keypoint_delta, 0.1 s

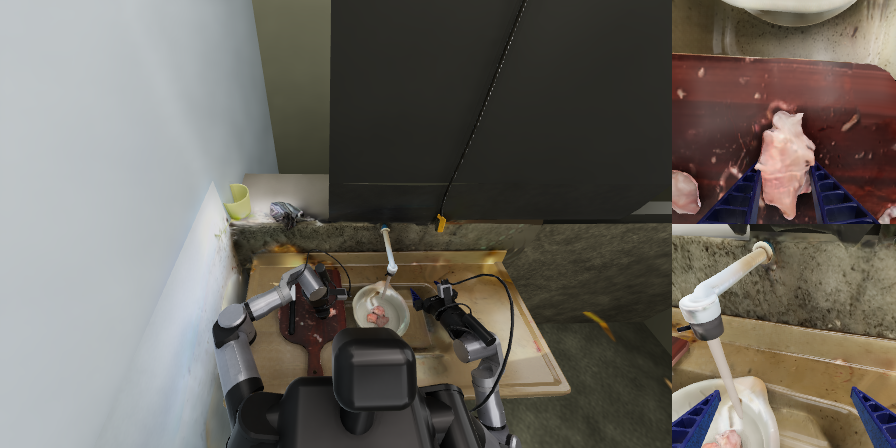R 366 909 526, -29 29 91, 95 -1 31, 103. L -11 1078 492, 25 97 5, 17 0 -98, 38. Camera 1216, 2 73 68, 100 -3 0

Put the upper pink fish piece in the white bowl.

L507476498499500504500501495
